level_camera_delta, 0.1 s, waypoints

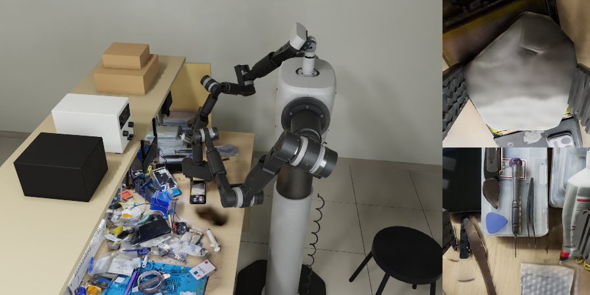R -146 1179 1820, -44 90 -3, -6 1 100, 79. L -104 1291 1563, 1 100 0, 94 -1 -34, 62. Camera 1314, 0 56 83, 100 0 0

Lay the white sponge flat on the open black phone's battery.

R500500500500500499501 L500500500500500500514
